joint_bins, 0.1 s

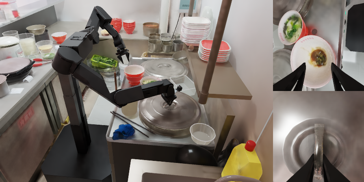R joints -56 6 46 -49 -42 5 79, 607 -56 88, 17 16 -97, 54 -84 -4, 15. L joints 19 -103 -50 129 29 -24 -8, 245 323 204, 40 -44 -80, -91 -9 -40, 48. Camera 500 -1114 903, -9 82 -56, 99 11 0

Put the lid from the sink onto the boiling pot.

127 128 128 128 128 128 128 114 128 128 128 128 128 128 128 129
